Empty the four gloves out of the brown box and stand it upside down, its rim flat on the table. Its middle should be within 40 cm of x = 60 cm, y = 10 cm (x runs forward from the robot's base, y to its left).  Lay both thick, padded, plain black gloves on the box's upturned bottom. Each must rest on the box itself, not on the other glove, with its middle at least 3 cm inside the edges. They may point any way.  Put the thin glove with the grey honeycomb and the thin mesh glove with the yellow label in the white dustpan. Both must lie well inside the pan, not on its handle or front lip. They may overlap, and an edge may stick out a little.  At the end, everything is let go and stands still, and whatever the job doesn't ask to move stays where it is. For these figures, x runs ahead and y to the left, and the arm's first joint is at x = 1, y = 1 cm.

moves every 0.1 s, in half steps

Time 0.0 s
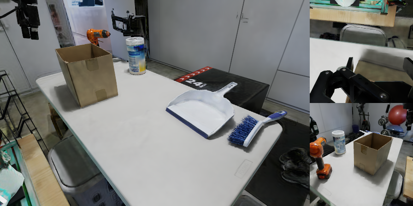C532 R387532407490597479425506566088e345471313

R497502513500510494472
R494504526500520485472
R490506542501532477475
R491508554501540471485
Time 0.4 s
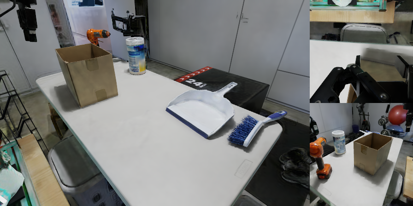C532 R385533410493598480432510573063e345471314

R494506559500544467500
R499504562500548465500
R501500564499548463500
R502500565501548463500
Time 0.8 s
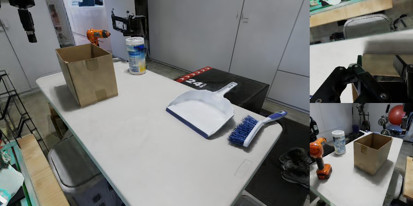C532 R383535417504598480452520585060e343471318

R500498568501548465500
R500498568501548465500
R500498568502548467500
R501498570502548467500
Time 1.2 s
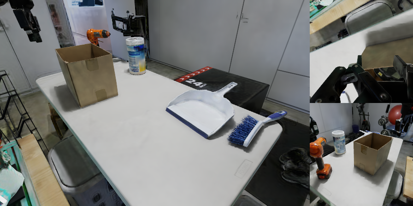C532 R381536424516596478477526594060e342470324

R499498570502548467500
R498498573502548467500
R497498571502548467500
R495498569501548469500
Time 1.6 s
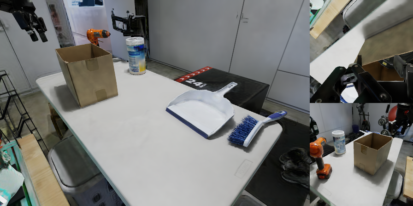C532 R380538433528593474503526597060e346469333

R494496565499548471500
R491494564499548471500
R489494565500550473500
R490494566500550475500
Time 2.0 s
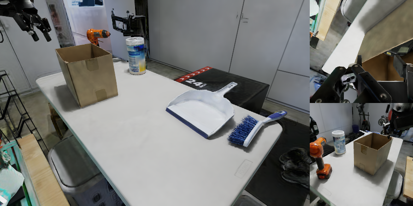C532 R378538440538586467529523593060e357469346

R488498569501550477500
R487502573501550479500
R483508574501552479500
R481512573501552479500
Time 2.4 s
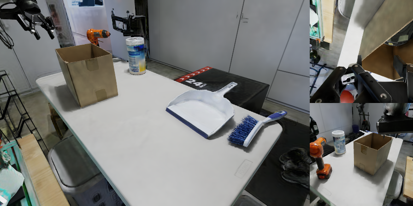C532 R377538449542581459552515584060e374474363

R480512569499550478500
R482506560499544480500
R485500547498534484500
R487496538499530488500
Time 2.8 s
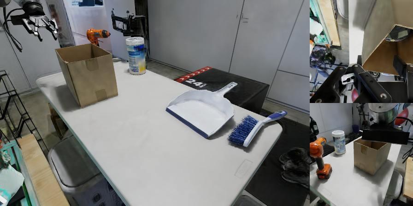C532 R375541456543576451568508573060e378484380

R489492532501526487500
R493490529501524489500
R494490524500520492500
R493492522500518492500e463536540
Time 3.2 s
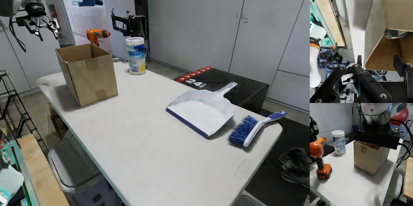C532 R374541459542574448575504566060e375490386

R493494522500520490500e459538541
R493494520500520490500
R487492514499516494500
R488494509500512498500
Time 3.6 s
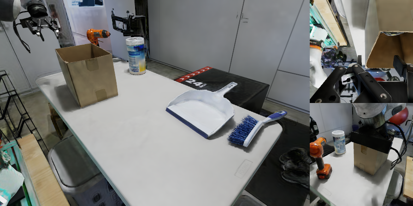C532 R374541462543572445579500561060e371494390

R493492506500508500500
R499492502500506500500
R500490500
R500490500
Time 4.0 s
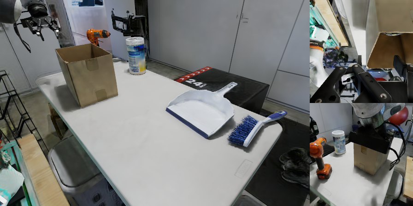C532 R373541462542572444580500560060e370495392

R498494500
R498498500
hold
hold
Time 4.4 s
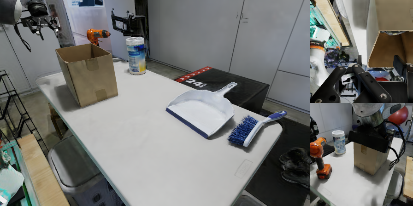C532 R373540463541572444581500559060e370496392

hold
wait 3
R511520487495500497500
R523540478490500492500
R534560465485500489500
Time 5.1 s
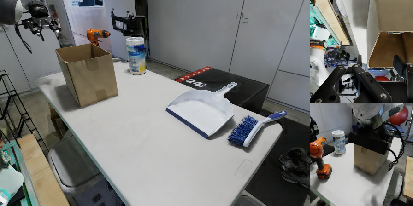C532 R374542462542570442581500558060e370496392

R539572459485500489500
R534562465490498492500e511474477
R530556470495498495500e506464468
R524546471
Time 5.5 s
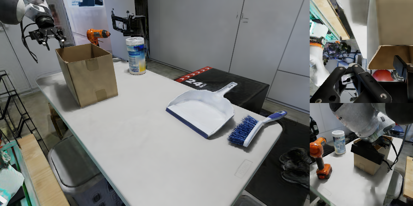C532 R379552458544563436582501557060e372496392

R519534468
R514524472504494501500
R512520472505496503500
R512520472505496503500
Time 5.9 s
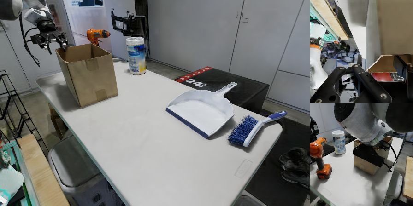C532 R381555456545563436582500558060e373494390

R512520474e492458461
R512522474e488460462
R511522477
R509518477501496504500
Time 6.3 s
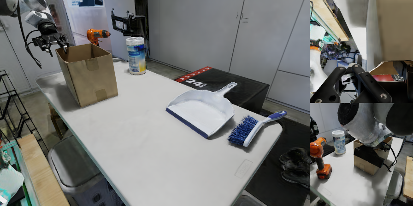C532 R382558454545563436582499557060e372491388

R507514480501494506500
R504510484501496506500
R503508487501496506500
R503506489501496506500
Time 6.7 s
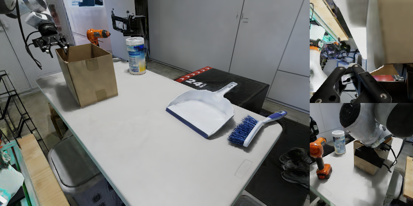C532 R382558453545562436582498557060e372490387

R501508489502494508500
R501508489502494508500
R501504489501496506500
R503502489
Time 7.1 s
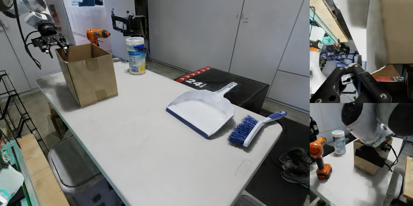C532 R382559453545564438581500558060e372489386

R504504491
R503506495
R501506498
hold
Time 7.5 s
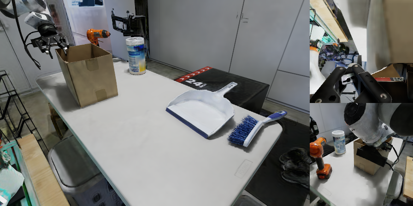C532 R383559451545564438581500559060e372487384

hold
R497500505
R497498505
R497498505
R497498505
R497498505
R497498505
R497500505
R499500502
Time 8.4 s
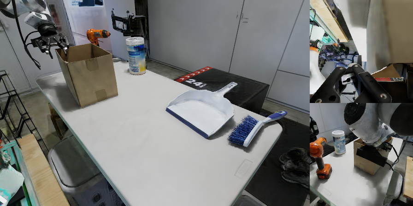C532 R383559452545565438581500559060e372487384

hold
hold
hold
R500502500500500500460
R500502500500500500460
